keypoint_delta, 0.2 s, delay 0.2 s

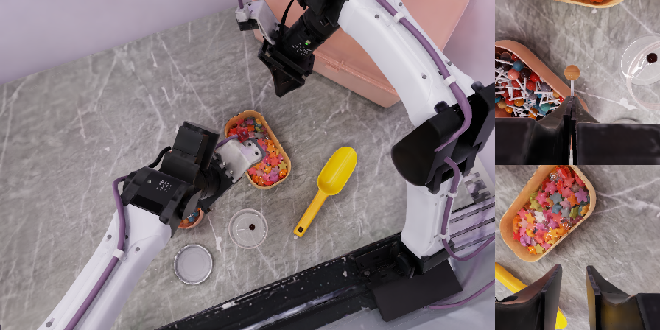R 56 588 308, -54 83 -15, 22 31 93, 25. L -78 644 107, 32 91 26, 62 0 -78, 2. Camera 752, -1 97 24, 100 1 0

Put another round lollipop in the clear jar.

R500500500501501504499498496 L544498452503494517507493509
